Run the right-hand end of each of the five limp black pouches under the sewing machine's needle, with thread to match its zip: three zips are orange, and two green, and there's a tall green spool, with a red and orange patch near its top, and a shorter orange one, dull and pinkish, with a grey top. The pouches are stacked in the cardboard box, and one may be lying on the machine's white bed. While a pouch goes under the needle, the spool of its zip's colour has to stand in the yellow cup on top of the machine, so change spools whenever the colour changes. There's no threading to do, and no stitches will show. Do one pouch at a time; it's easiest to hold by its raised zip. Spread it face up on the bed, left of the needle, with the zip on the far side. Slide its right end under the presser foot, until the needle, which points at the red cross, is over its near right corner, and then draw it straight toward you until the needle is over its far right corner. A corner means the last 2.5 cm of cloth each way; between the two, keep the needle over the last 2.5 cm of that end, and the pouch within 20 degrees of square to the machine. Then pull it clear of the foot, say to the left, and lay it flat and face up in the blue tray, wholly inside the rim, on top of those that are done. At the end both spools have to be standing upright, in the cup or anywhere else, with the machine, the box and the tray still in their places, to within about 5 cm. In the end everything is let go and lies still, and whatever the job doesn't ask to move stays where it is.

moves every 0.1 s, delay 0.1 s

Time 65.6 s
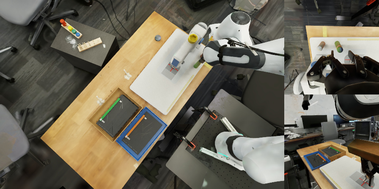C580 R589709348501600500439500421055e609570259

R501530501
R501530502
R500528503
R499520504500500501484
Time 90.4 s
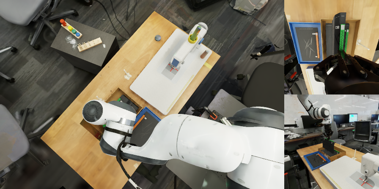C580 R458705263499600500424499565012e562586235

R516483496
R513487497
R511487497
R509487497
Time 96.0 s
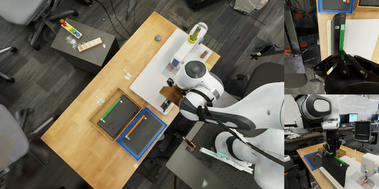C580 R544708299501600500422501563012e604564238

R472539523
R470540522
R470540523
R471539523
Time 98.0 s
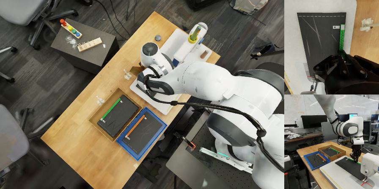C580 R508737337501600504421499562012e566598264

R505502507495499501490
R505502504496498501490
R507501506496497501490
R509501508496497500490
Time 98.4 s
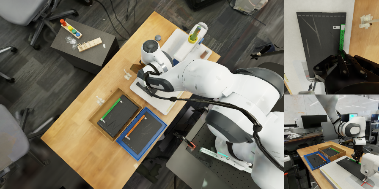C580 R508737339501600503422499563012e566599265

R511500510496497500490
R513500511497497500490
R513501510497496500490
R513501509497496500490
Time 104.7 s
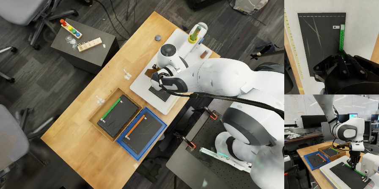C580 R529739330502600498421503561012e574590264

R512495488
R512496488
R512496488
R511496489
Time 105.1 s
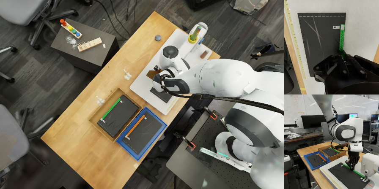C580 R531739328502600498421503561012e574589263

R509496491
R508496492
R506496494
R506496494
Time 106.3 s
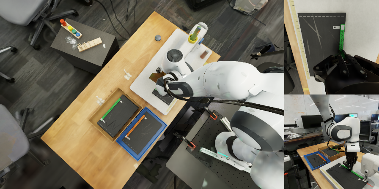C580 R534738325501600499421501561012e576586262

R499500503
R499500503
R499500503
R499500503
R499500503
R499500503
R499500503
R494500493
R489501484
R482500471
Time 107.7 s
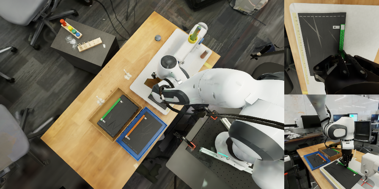C580 R526737317500600500419500559012e574584257

R506432477499503500490
R512421479498502499490
R515415478498502498490
R515422471498502498490
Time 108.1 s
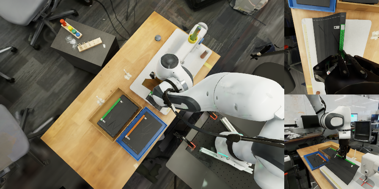C580 R523719313498600500420498559012e582575249

R513430463499502497490
R510450455499502497490
R508467450499503497490
R506484448500503497490
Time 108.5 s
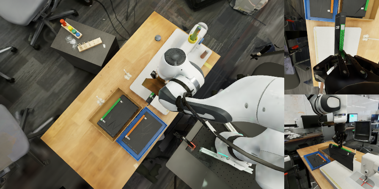C580 R523700306497600499420498560012e595566241

R504495448500503497490
R502500448500503497490
R500501449501503497490
R499501451502503498490
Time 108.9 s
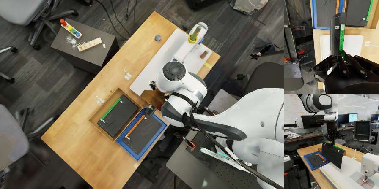C580 R521697291498600498420500561012e601564236

R498500452502503498490
R498500453502503499490
R497500455502503499490
R496500455503503500490
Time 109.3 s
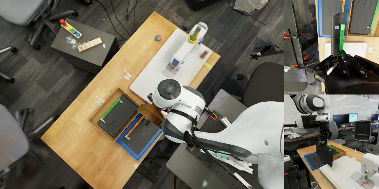C580 R518697275500600497421502562012e604563232

R496501456503503500490
R495501455503503500490
R495501456503503500490
R495501456503503500490
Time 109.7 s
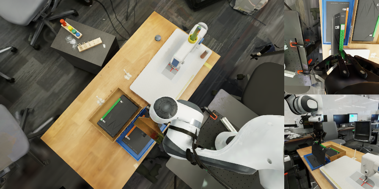C580 R516698260500600497422502563012e604562229

R495501456503503500490
R495501457503503500490
R494501457503503500490
R493503457503503501490
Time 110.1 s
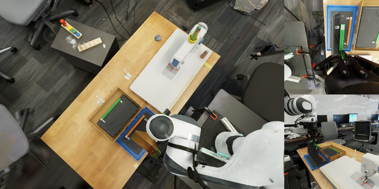C580 R513698248501600497423503563012e604562227

R493505457503503501490
R492514462503503501490
R490523466503503500490
R489536481502502500490
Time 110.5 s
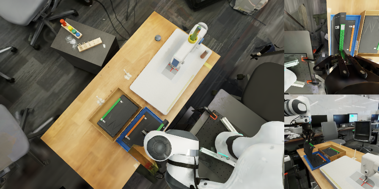C580 R510699233500600498424502564012e603562225

R488546492
R485551505
R481551512
R475548518
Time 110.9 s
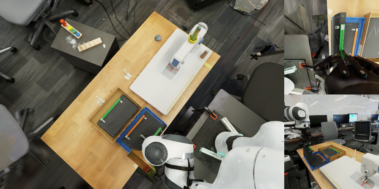C580 R508710229500600498424501565012e594565225

R470545523
R468543526
R467542527
R467542527
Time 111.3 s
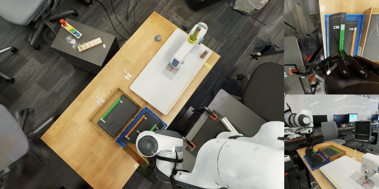C580 R503719234500600499425501566012e582570227

R468542526
R476533519
R478531517
R481528515
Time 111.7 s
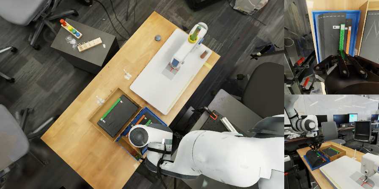C580 R494730241500600499425501567012e571578230

R482526514
R485523512
R487521511
R489520509
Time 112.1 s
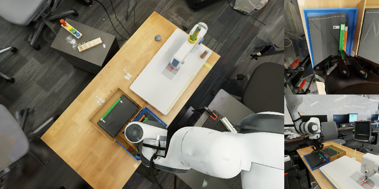C580 R490735244500600499425501567012e565583232

R490518508
R492517508
R493516507
R494516506
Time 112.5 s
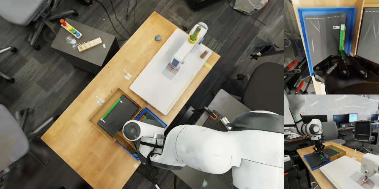C580 R488738246500600499425501566012e563585233

R494517506
R495516505
R497513504
R498511503
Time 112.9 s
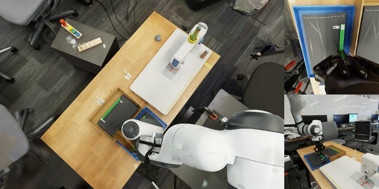C580 R487740247500600499425501566012e561587233

R498509503
R499508503
R499508503
R499507502
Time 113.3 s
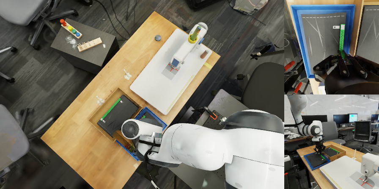C580 R487741247500600500425501566012e560588234

R499505500
R499503498
R499501497
R500499497
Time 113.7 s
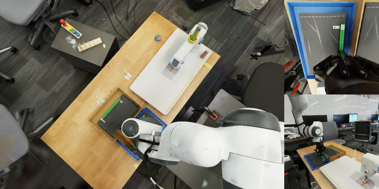C580 R486743248500600500424500566012e559589235

R500499498
R501498499
R501499500
hold
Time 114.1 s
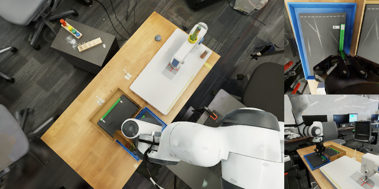C580 R486743248500600499424501565012e559590235

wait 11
R501498499501501500514
R501497499501501500510
R501486499501500500510
R501475499
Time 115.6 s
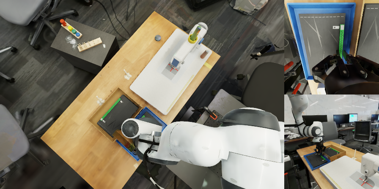C580 R486743248500600499425501566020e559590235

R497462503501499500514
R495452506501499499514
R487460513501499498510
R479472520
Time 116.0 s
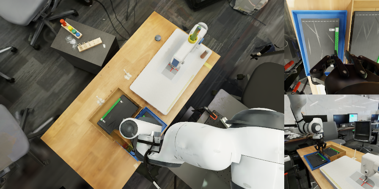C580 R483733249497600500425498566035e563585234

R471487526
R466498530500498497500
R462505531500497497500
R459510531500497497500
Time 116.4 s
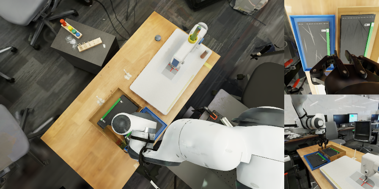C580 R476725254497600501426497567035e565584235

R456512531500497497500
R455513530500496498500
R455513530500496498500
R455512529500496498500
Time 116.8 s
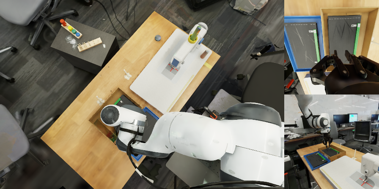C580 R464725264496600502426496567035e559591239

R456517528500497497500
R459521525500497497500
R468522519499496497500
R477528512499496497500
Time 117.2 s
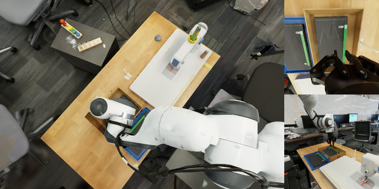C580 R454726271496600503426495567035e554599241

R485530507499496497500
R489531504499497497500
R492528502499497498500
R494524502499497498500
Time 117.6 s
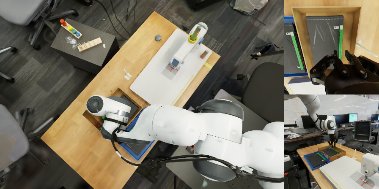C580 R449732275496600503426495567035e550607243

R495521501499497498500
R496519501499497498500
R497519500499497498500
R498519500499497498500
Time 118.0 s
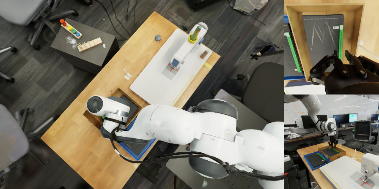C580 R448736275497600503426496567035e548611244

R498519500499497498500
R498516500499497499500
R498513500499497499500
R498511500499497499500
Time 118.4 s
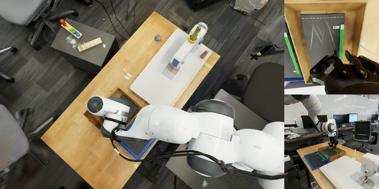C580 R448738275498600503426496567035e548612244

R497509500499497499500
R497509500499497499500
R498510499499497499500
R499509499499497499500
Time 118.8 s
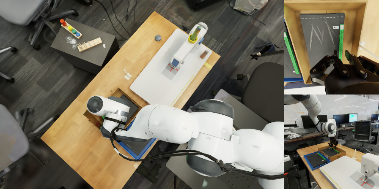C580 R448739275497600503426496567035e548613244

R500507499
R500503499
hold
R500498498
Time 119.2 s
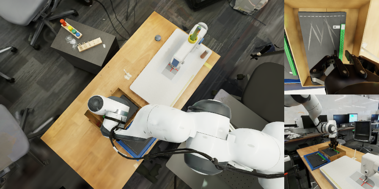C580 R447742276497600502424497565035e547615244

R501497498
R501498499
R502499500
R502499500
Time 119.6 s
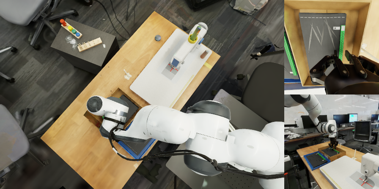C580 R447741275498600502424497565035e546616244

R502499500
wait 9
R502499500500501500478
R502499500500501500478
R501499500500501500482
R501499500500501500492
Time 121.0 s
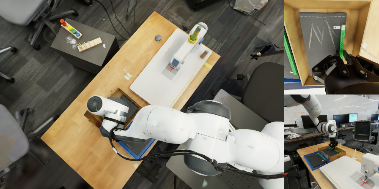C580 R447741275498600502424498565017e547615244

hold
hold
hold
hold
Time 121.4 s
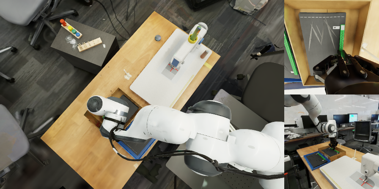C580 R447741275498600502424498565013e547615243

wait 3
R499502500
R499504500
R499504500
R499504500
R499504500
R498503500
R498503501
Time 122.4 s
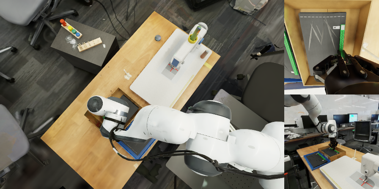C580 R448741275499600502424498565013e547615243

R498503501
R498503501500499500486
R498503501500499500486
R498503501500499500488
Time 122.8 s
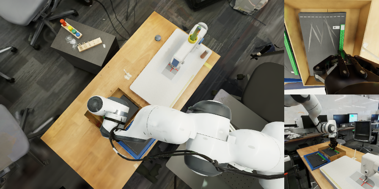C580 R448741275499600502424498565012e547615243

R498503501500499500488
R498503501500499500488
R498503501
R498503501
R498503501
R498503501
R498503500
R498503500
R499503500
R499503500
R499503500
R499503500
R499503500
R499503500
R499494500
R500484499
R504468496
R508451493
R517435486
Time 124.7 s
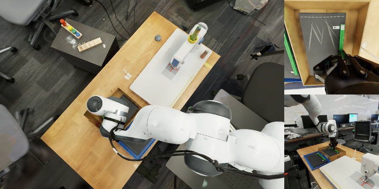C580 R447741275498600502424497565012e547615243

R529425478499500498490
R530440480
R537440476499500497490
R541441475498501497490
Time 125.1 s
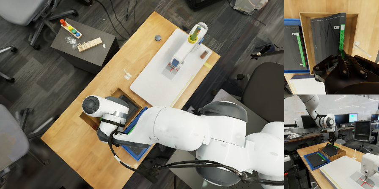C580 R448724272497600502424497564012e552603241

R544439473498501497490
R544436472498502497490
R541442475499502498490
R537450477499502498490
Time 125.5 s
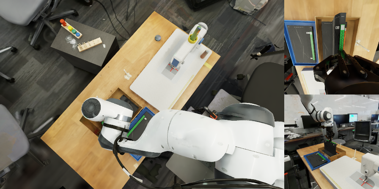C580 R455710266499600501423499564012e559591238

R530466483
R524478489
R518487493
R515490495
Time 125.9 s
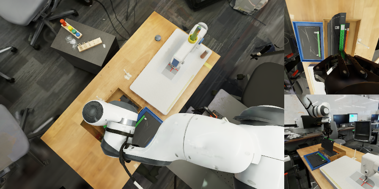C580 R460702263500600500423500564012e565584236

R512490495
R511489496
R509489496
R507491497
